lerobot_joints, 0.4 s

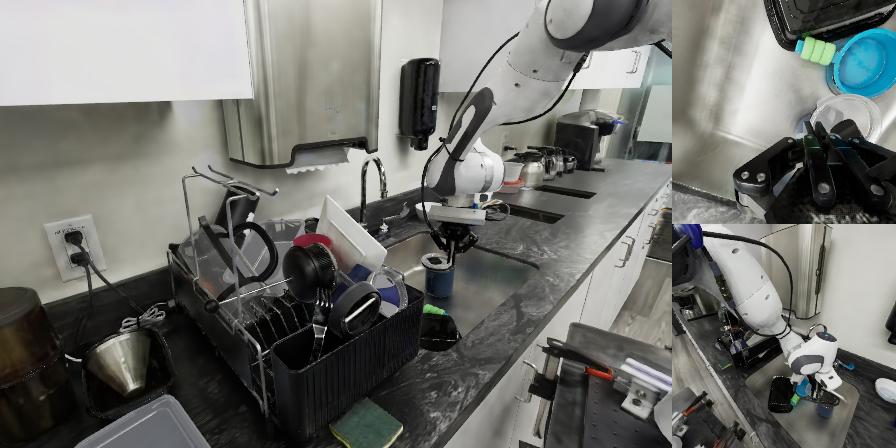R joints -28 36 -9 -113 9 148 34, 481 -361 8, -1 1 -100, 98 19 -1, 8. Camera 213 555 462, 56 -75 -35, -81 -59 -2
{"j1.pos": -27.9, "j2.pos": 36.1, "j3.pos": -9.0, "j4.pos": -113.5, "j5.pos": 9.4, "j6.pos": 148.2, "j7.pos": 33.9, "grip.pos": 9}

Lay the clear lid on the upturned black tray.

{"j1.pos": -23.0, "j2.pos": 30.7, "j3.pos": -9.4, "j4.pos": -124.0, "j5.pos": 9.8, "j6.pos": 154.2, "j7.pos": 40.3, "grip.pos": 0}
